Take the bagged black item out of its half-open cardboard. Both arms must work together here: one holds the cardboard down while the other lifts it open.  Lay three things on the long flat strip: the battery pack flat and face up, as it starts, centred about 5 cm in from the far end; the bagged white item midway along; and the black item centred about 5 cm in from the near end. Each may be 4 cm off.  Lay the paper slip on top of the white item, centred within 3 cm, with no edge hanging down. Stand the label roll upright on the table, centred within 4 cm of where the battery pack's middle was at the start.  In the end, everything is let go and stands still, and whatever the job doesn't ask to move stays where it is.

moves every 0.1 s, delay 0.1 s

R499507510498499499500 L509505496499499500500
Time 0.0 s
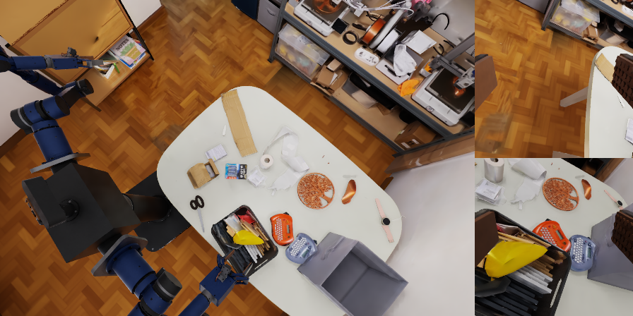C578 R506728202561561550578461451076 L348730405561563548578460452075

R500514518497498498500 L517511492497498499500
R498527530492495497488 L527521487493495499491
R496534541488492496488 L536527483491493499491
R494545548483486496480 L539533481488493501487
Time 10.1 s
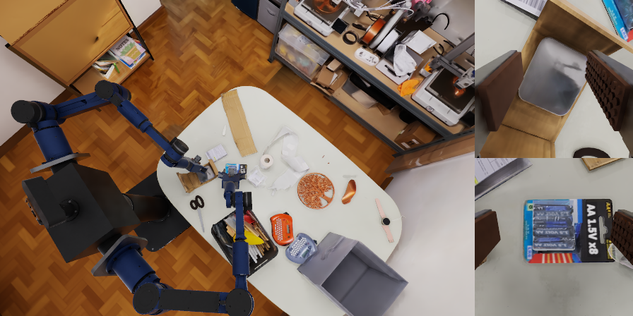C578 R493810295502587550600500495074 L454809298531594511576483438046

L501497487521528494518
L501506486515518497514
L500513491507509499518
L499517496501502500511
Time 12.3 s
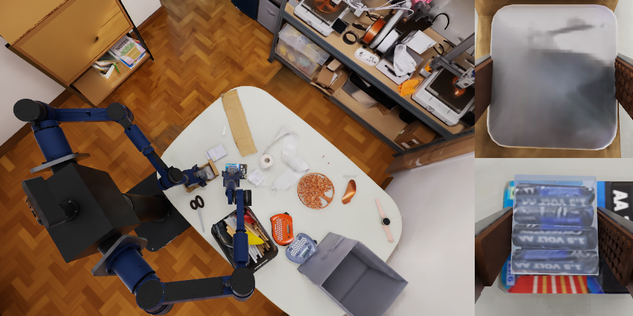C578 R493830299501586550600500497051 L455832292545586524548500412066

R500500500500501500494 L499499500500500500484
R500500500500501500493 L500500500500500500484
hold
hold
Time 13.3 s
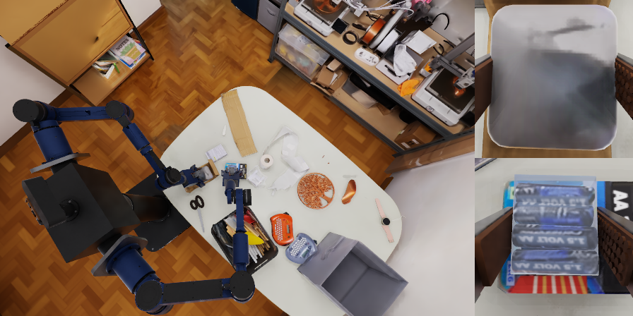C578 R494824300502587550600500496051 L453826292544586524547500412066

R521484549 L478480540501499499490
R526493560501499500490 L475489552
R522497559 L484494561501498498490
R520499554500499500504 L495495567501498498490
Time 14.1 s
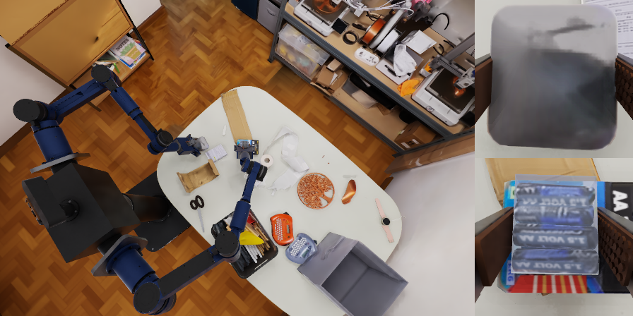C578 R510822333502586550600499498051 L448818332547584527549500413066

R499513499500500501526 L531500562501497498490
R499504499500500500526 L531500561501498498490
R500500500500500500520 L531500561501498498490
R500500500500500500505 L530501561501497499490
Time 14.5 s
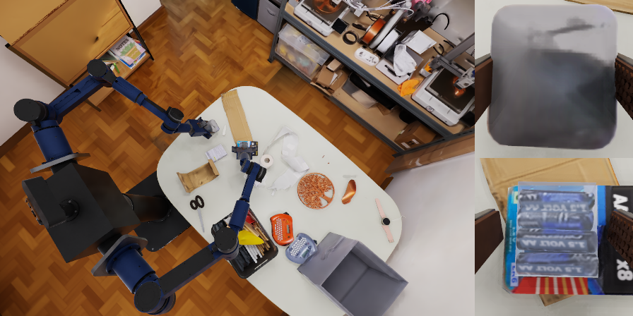C578 R509828334501586550600501497071 L463818357549582529551500414066

L530501561501497499490
L531501560501498498490
L530501559
L530501559501498499490
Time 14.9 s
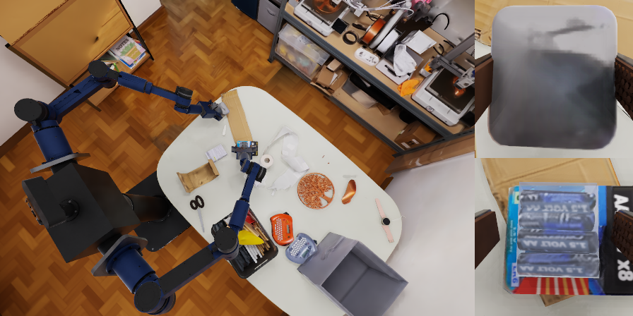C578 R509828334501586550600501497075 L478818387550580532553500416066

L526501551501497498490
L521502541
L513515526
L507528513
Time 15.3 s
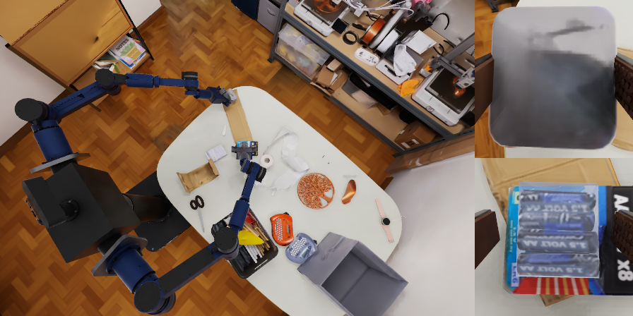C578 R509828334501586550600501497075 L488818406551579534555500417066

L502528502
L500521500
L500511499500500500514
L500503500500500500510
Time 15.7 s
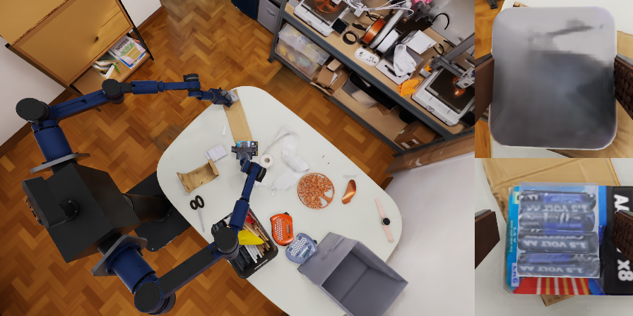C578 R509828334501586550600501497075 L490829409551579534556500417066

L500500500500500500508
hold
hold
hold
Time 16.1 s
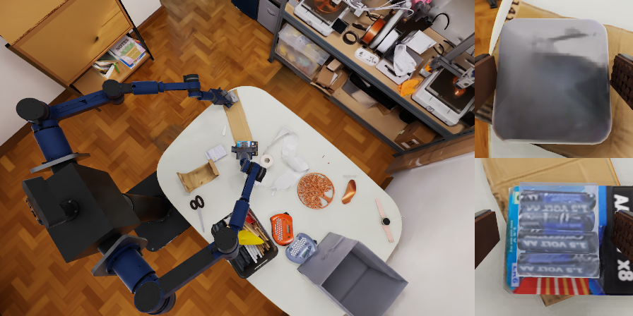C578 R509828334501586550600501497075 L490829409551579534556500417074

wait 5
R500490498 L498488498
R500480497 L496477496
R506467487498498499500 L495468483
R510460477497495498500 L494466467500501501500
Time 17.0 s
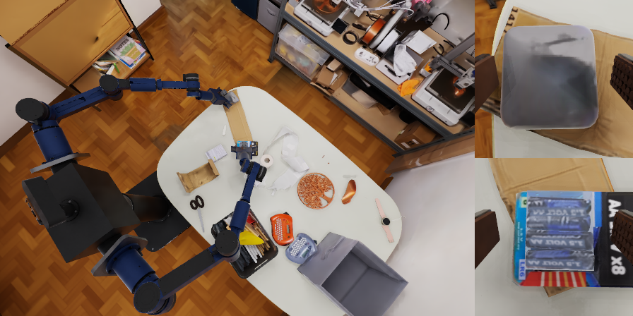C578 R509823332500587550600501498075 L488823406551579534556500417074

R519460465494488496500 L496472450498502503500
R524465455490481495500 L497480439497502505500
R526470453491477497500 L497483433497503506500
R525475453493475500500 L497483430496504506500
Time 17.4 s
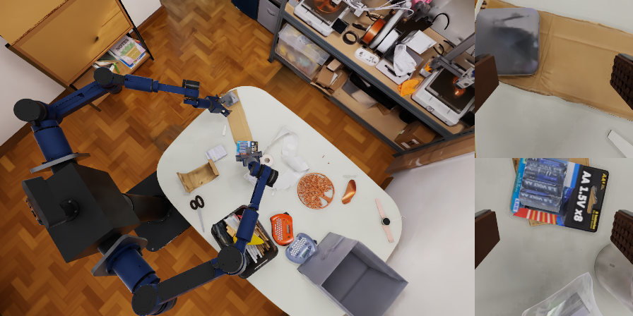C578 R515808315495592539597496522075 L485813385546583531555501416074

R525485453496475502500 L497483430496504507496
R525492454499475503500 L498483430496503507500
R524502453501478504500 L498482430495503507495
R524507453503480504500 L497483430495504507500
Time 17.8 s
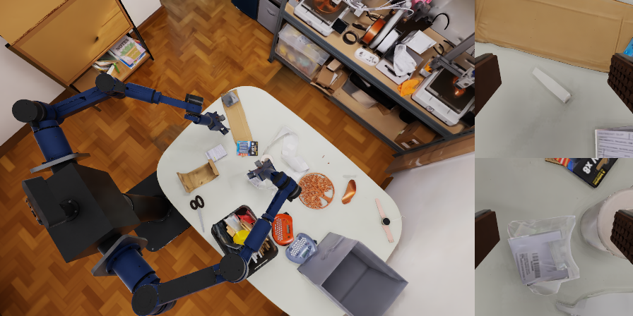C578 R525802295479593529581500559075 L483806355538590523551501414070

R520517460503486503500 L497484433497503506500
R517524469502492502500 L497484435497502505500
R510525482501496501500 L496495447498502503500
R504523493 L496505459
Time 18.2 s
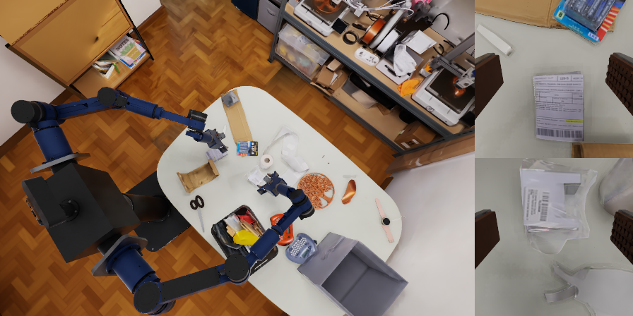C578 R534809280470591528568500573075 L482800328531594517548500412069

R499513498 L494516477
R499504499 L494522492
L496514499
L499504500
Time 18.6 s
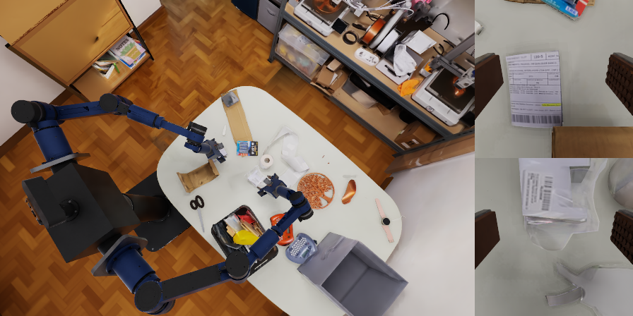C578 R534814279470591528568500573075 L479806319530594517547501412069

hold
hold
R501511499 L498511501499499501493
R501522499 L495521501499498501493
R500532498 L492533501500497500489
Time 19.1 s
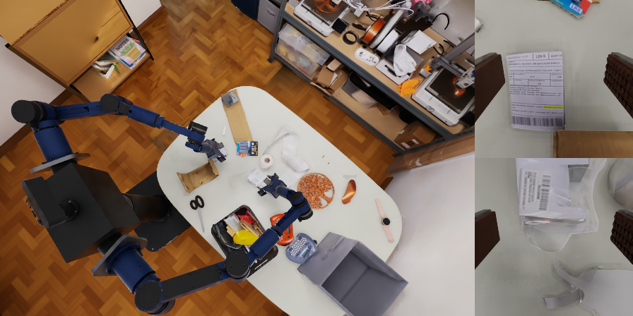C578 R534815279470591528568500573075 L479807320530594516548500412067

R500536499 L491540502500496500493
R493527505 L491538500
R486516511 L492534499
R484507514 L494525499
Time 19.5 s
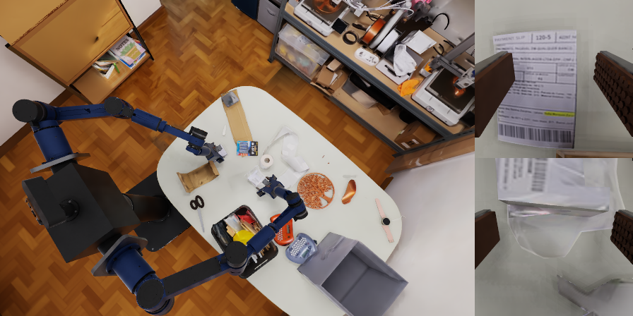C578 R534828279470591528568500573075 L476822321529594517551500414056

R484502514 L496517500
R487501511 L491508509500497500500
R490500509 L485502519500493500500
R495500505500500500478 L478499531501489500500
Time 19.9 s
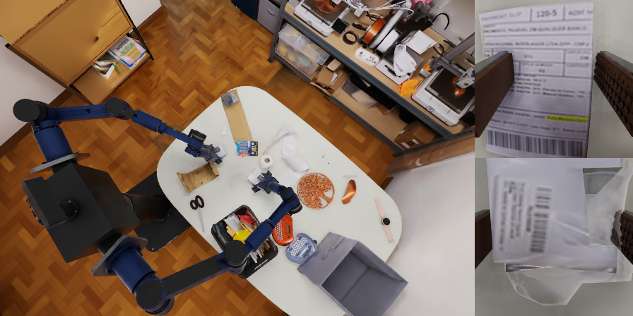C578 R527830285470591528568500573075 L472830322529594518554500416056

R498500502500500500478 L473500536501487500500
R500500500500500500484 L470500537500487500500
R501501498499500499487 L467500536500487500500
R500499499500500500487 L465500534500486500500
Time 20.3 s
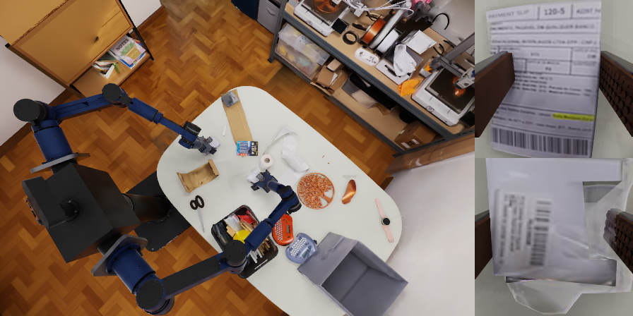C578 R526829287470591528568500573067 L462830334525594523568500426056

R500499500500500500487 L464500532500486500500
L463500530500487500500
L461500527500487500500
L460500525500486501500
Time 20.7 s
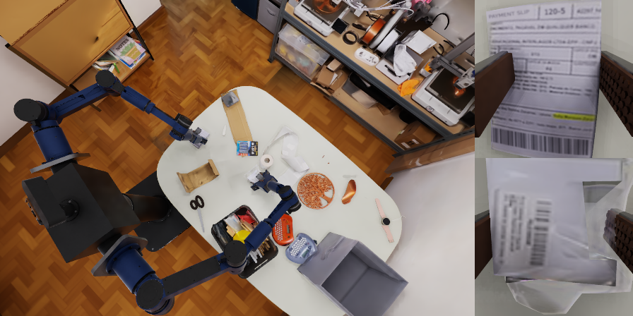C578 R526829286470591528568500573067 L445830349519594528583500444056

L459500523500486501500
L466499517500490500500
L474500513500492500500
L487500508500496500500
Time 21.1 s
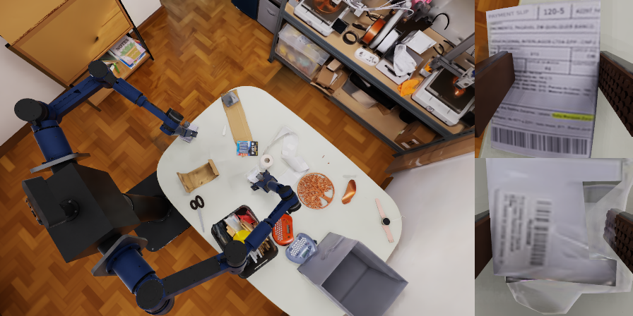C578 R526829286470591528568500573067 L431830357514594530591500458056

L496500503
hold
hold
hold
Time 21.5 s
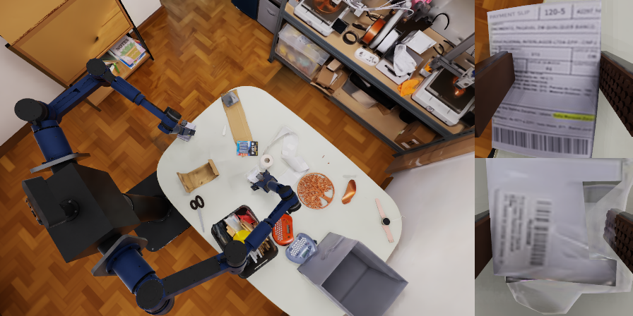C578 R526829286470591528568500573067 L427830359513594531593500462056

R499488500
R499476501
R489470511
R477469520500501500490
R461478532501502500490
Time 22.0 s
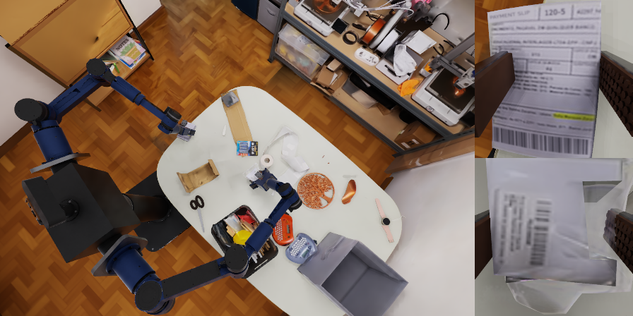C578 R522820289470591528569501573067 L427830359513594531593500462056

R452487540501503500490
R446493543500502500490
R445496544500502500490
R443502545500502500490
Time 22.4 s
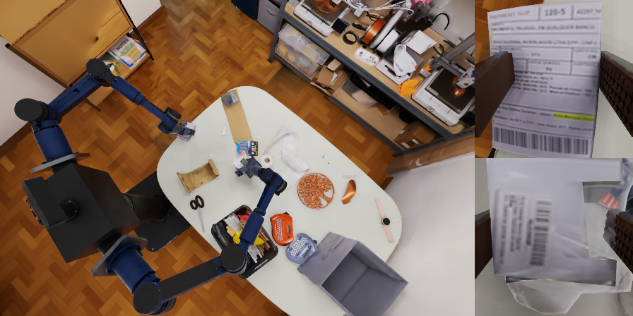C578 R503815306471591530573501569067 L427830359513594531593500462056

R443506545501502500490
R447508541501502500490
R452509536500502500490
R467519524
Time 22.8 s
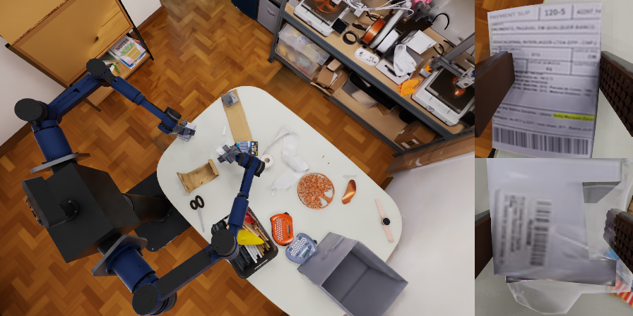C578 R480817324473591531576500565067 L427830359513594531593500462056

R481529514
R492528505
R495523500
R499512499500500500514
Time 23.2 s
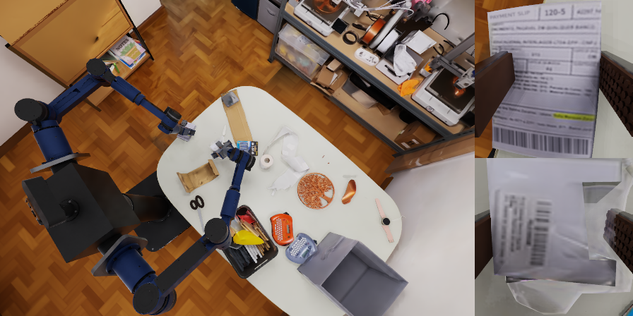C578 R473826330473591532576500565067 L427830359513594531593500462056

R500504499500500500509
R500500500500500500508
hold
hold
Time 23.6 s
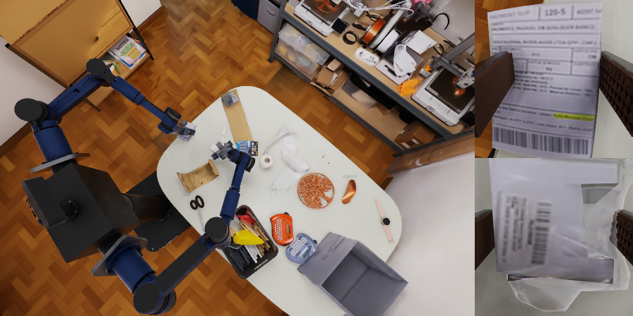C578 R474829329473591531576500565074 L427830359513594531593500462056

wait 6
R502488499 L503488498
R503476497 L506477497501499500500
R519467491501503501500 L516470492496488497500
R534464486502505501500 L524469485491478495500
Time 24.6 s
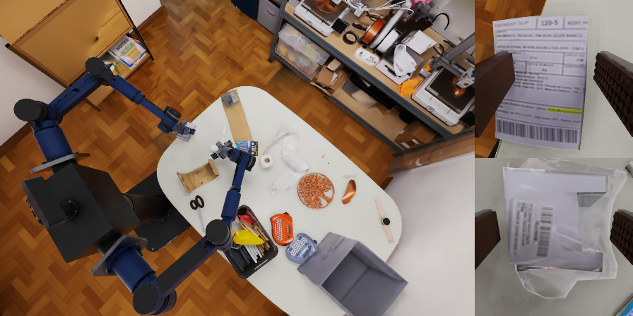C578 R474823328473591532576500565074 L429824358512594531594500466056

R552469480505511502500 L527477484487466494500
R560475476507515504500 L525488483483457493500
R566479472507519504500 L522492484482454494505
R565479473508521504500 L520493486483454496505
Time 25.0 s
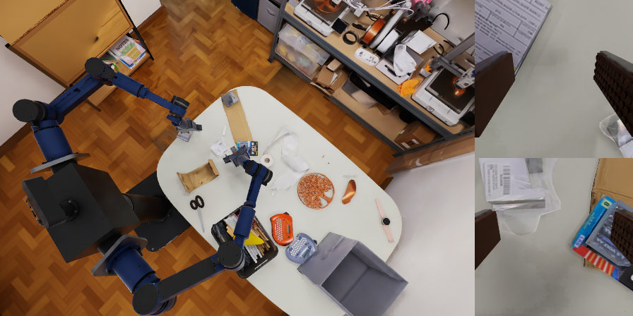C578 R496810320475587543586499551074 L439816351507599515597489522056

R566478472508521503500 L519494487484454498505
R566478471508521503500 L518494487483454499500
R562479473507518502500 L517494488483454501500
R558481474505516502500 L516495489484453502500
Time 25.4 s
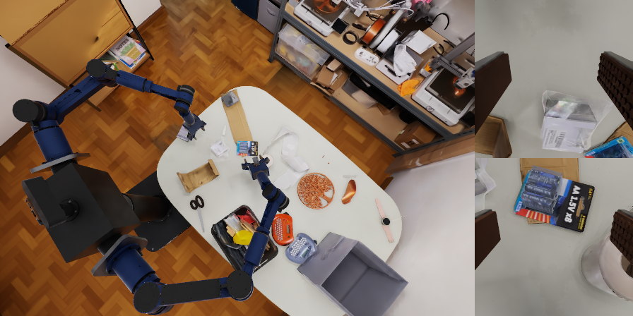C578 R523800309487579559597499522074 L447813345507600494558501582060

R546492480504511501500 L516495489484453504500
R537503485502506500500 L516495489483454505500
R520515492 L516495490483454506505
R505523498 L515495490482455508505
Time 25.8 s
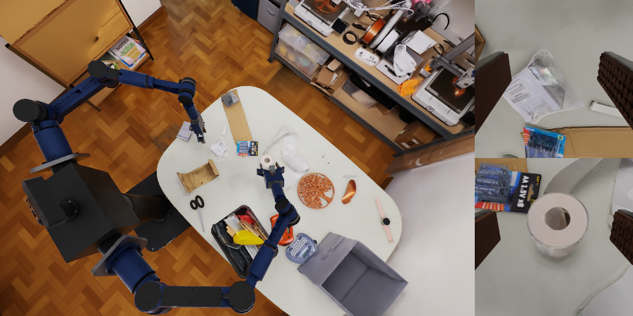C578 R540797302495576564600499509074 L454811340511597477498523597060

R499516500 L515495490482455509505
R500505500 L515495490481455510500
L516495490481457511500
L516495489480457512500
